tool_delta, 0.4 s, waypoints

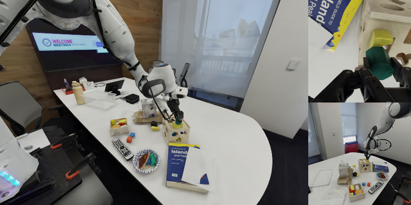R 143 398 599, 32 94 12, -35 0 94, 38. Camera 591, 0 43 90, 100 1 0

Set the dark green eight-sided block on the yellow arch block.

R502498500500500501523
